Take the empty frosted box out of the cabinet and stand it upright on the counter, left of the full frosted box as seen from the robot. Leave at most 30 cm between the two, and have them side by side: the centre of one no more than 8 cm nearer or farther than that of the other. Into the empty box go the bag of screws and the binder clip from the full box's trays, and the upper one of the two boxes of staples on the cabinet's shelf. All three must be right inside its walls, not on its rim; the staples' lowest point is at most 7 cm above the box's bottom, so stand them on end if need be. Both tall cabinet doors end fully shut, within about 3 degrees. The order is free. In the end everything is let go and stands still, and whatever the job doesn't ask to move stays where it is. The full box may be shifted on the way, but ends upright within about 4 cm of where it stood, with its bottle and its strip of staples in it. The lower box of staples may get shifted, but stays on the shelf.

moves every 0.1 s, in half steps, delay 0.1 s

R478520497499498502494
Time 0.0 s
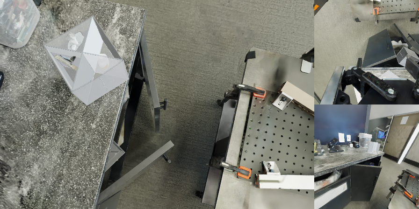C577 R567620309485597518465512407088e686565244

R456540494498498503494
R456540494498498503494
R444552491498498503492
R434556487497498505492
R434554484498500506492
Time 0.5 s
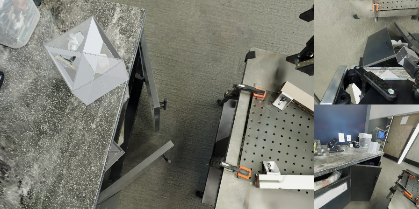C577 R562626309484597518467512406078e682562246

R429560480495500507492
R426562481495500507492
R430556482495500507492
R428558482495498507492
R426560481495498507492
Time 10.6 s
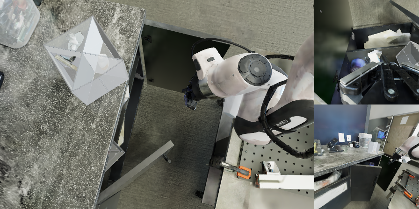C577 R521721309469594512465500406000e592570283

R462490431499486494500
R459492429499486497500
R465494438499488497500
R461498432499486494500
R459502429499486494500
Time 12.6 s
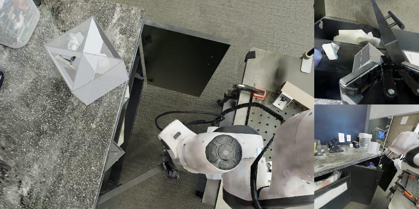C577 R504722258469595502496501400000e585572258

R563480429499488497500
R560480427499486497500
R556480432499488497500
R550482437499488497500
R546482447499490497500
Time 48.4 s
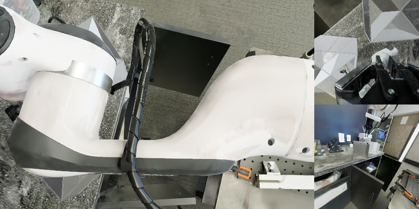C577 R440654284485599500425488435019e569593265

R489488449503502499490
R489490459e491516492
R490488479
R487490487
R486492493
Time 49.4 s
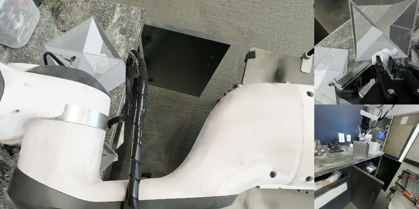C577 R440657268487599499426490433019e569593260

R482492498503506502490
R482488502503506502490
R481484506502506504490
R482482509504506505490
R480480511504504505490
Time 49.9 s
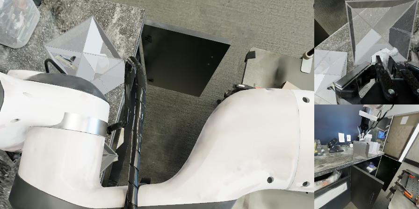C577 R440658266488599499426490434019e569594259

R480480511504504505490
R480480511504504505490
R480478508504502505490
R481476506
R485476504
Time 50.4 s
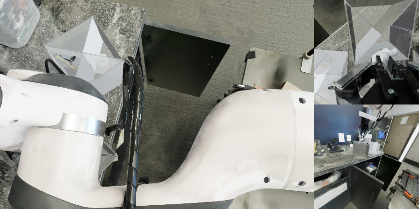C577 R439659267488599500424491435019e568595260

R490482500
R496490499
hold
hold
R503502499
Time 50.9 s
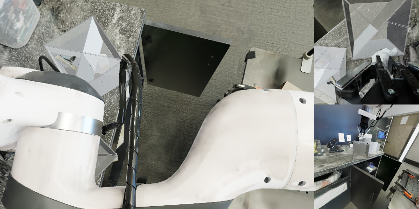C577 R437656268486599501425490435019e567597260

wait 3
R502514501
R500528500499500497490
R499542502499500494490e487532505
R496550502499500494490
R494550501
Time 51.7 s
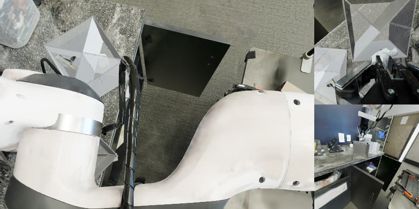C577 R437660268488599501425491435019e567598260

R491546499498500496490
R492540497e487534505
R493536495
R495534494498500499490
R495530494e493516503
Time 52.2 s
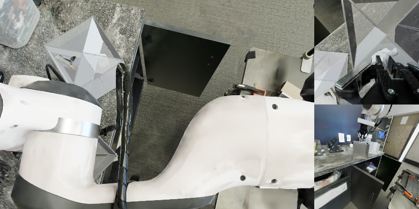C577 R438669269491600502424495435019e564603260

R492524494
R492516494
R492514494
R493514493496500502490
R495518494e498508503
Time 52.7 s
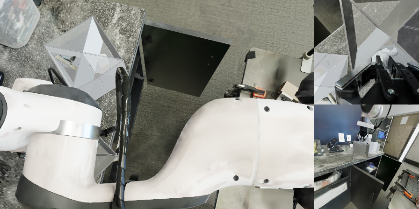C577 R438673269492600502424496435019e564605260

R495520494
R495518494
R493512493
R495506494
R496502492
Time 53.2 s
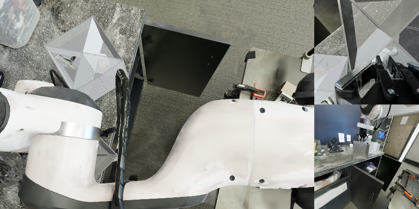C577 R438675269493600502424496435019e564606260

R496502492
R496502492
R497502493e499500504
R502502494
R502500497
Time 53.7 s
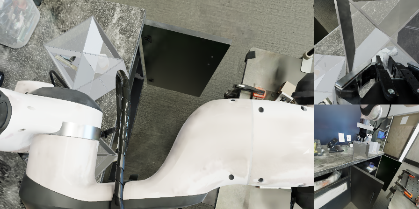C577 R437676268491600501424494435019e563606260

R504498498e499500502
R504494498
R504494498
R504494498
R504496498
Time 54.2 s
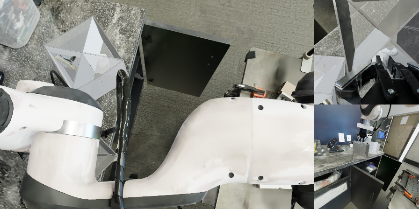C577 R437676268491600501424494435019e564606261

hold
hold
hold
hold
hold
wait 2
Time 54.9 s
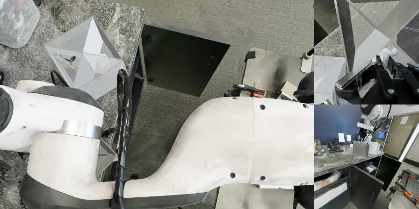C577 R437676268491600500424494435019e564605260

R501500503
R501500503501500498514
R501500503501500498508
R501500503501500498508
hold
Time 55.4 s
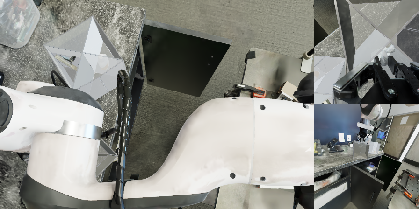C577 R438676268492600500424494435027e564605260

R498498503
R498498503
R495498504
R495500504
R494504501
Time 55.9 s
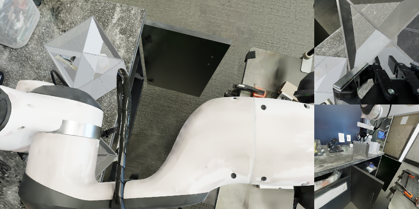C577 R438675268492600500424495435027e564605260

R494506501
R494506501
R497504501
hold
hold
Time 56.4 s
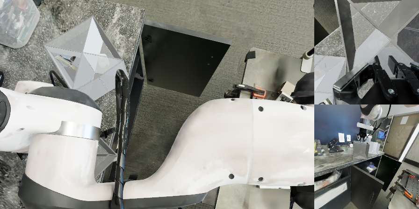C577 R437676268492600501424495435027e563607260

R500470500498500503500
R500442500
R502416501498500506500
R506398502498500506500e522444500
R511404522500490507500
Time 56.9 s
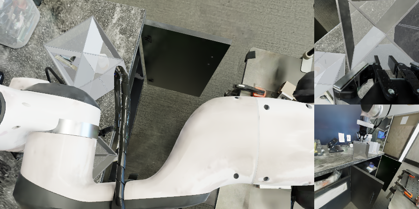C577 R436669268489599501425493435027e564606261

R516416545502478504500
R521450572504466501500
R525480592507458497500
R522498578507464497500
R521506575507460497494
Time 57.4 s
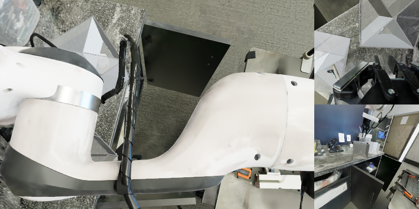C577 R436656277485599501434491426027e566601264

R521506572507458497494
R518504558506462499494
R517502565506460499500
R516502572507456500500
R514500561507462500500
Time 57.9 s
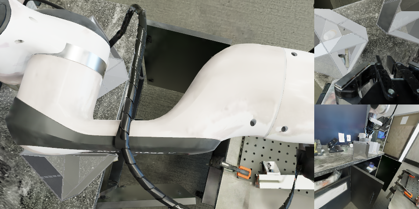C577 R438657294486599502454495411021e566601271

R512504564507464500495
R510506560507468500495
R509508554507470500500
R506508548506474502500
R503512538504480501500
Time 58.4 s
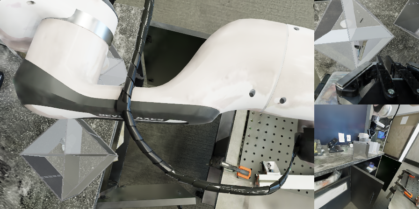C577 R441658305486599503470498405015e567601275

R501516530504486501500e502504516
R499516523503488499500
R498516518502490501500
R496512517503492502500e500504510
R498510518503492502500
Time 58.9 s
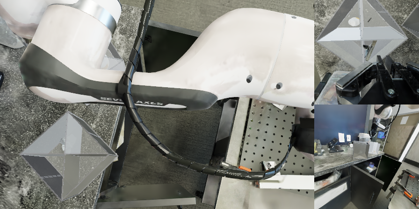C577 R442660312487599502477499403015e567602278

R498510518503492502500
R497508515502492501500
R496508509502494501500
R497504505503494502500
R496502502503494502500
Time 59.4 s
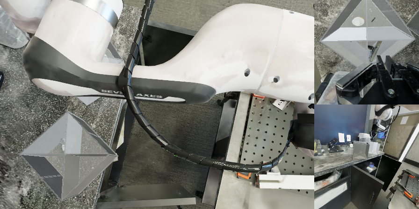C577 R442662315487599502478499403015e567603280

R496500499503494502500
R497502498502494501500
hold
hold
hold
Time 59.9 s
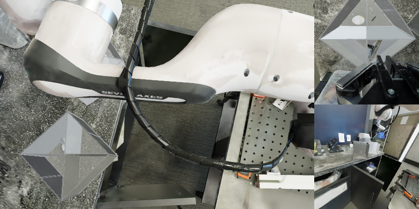C577 R442662314486599503480500402015e567603280

hold
hold
hold
hold
hold
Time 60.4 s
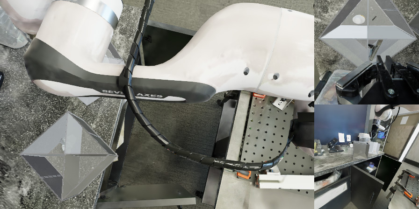C577 R441662315486599503480500402015e567603280

R503496499
R503496499
R503496499
R503496499
hold
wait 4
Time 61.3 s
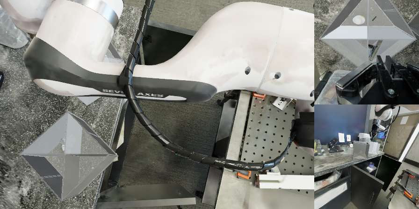C577 R442662315486599503480500402015e567603280

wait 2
R505506511501500498500
R513510521501500496500
R519514532
R523518540499500494500
R527518542498500492500
R527516542498498492500
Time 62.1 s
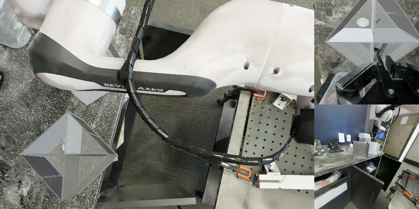C577 R444664318488599503480500402015e567603281

R518512527499498494500e498512513
R509508516
R501508506
R500506500
R499520502
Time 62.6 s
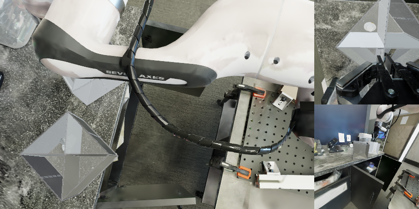C577 R447665323490599502480500402015e568603283

R499536502499500497500
R499550502
R494558501499500497500
R493554503e489534505
R492548502
R492542502500500500500
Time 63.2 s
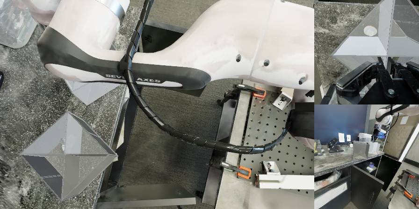C577 R448673322493600502480500402015e567605283

R494536501e491530503
R493526503
R492516502e493524503
R492508502e493522503
R492506502e493522503
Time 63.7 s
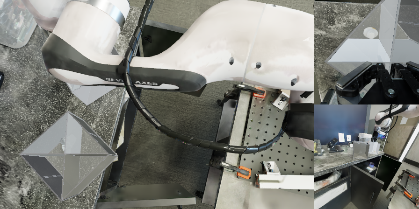C577 R448678322494600501480500402015e567606283

R488506489500500500520e493522500
R485508480500500500520e492524494
R483510469500500500537
R482512466501500498524
R484510474500502500518
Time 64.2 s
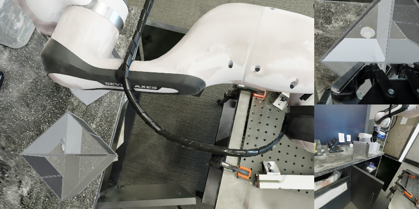C577 R448678320494600501482500402041e566606283

R487508487500504500508
R491504499
R491502503502506501500
R490492510501506503500
R487480515502506504500
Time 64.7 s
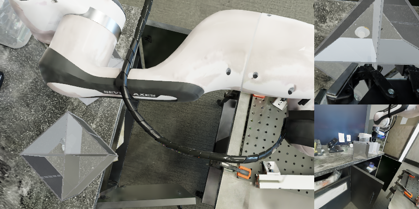C577 R447679317494600501483500401054e566607281

R483474525503504507500
R481470531503504509500
R475474536504504512486
R471480539504504515486
R462484535505502518465
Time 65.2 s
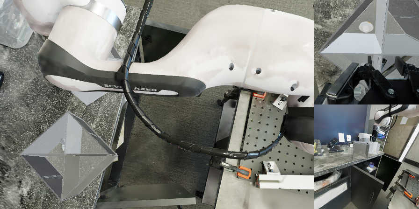C577 R444675320490599502481500402046e566607282

R460488526502502518478
R464492517502500516480
R474498509500500510495
R483500503498498506500
R487500501
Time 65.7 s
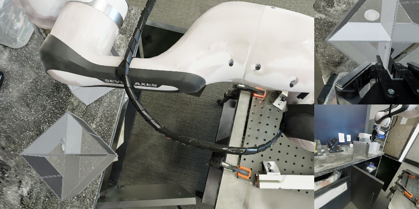C577 R440673324483598505480502402018e566607283

R487498501
R487502501
R487510501
R489510502
R490514500
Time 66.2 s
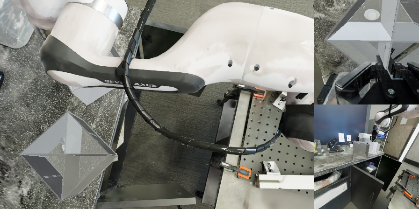C577 R440674324482598505480502402018e566608283

R490514500
R493512500
R493512500
R493514500
R494512498
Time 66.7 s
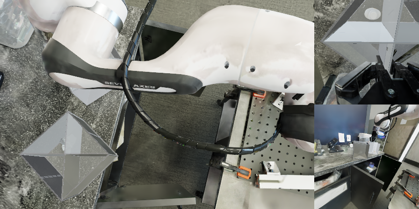C577 R439677325482598506480502402018e566609283

R496512499
R497512498
R497512498
R497512498e498514506
R497512498e498514506
R498512499e497514505
R499512497
R499512497e498514503
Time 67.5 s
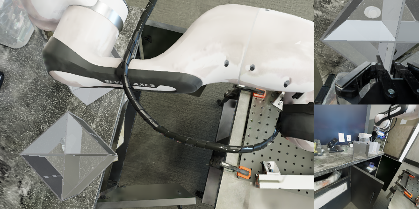C577 R438677325481598504481501402018e566609284

R501512498e496514502
R501512498e496514502
R501512498e496514502
R505510496499500497500e498502499
R508510496e502492497
R513510495
R517510492
R523510491
R527510489499500494500
R532510488500500493500e511458491
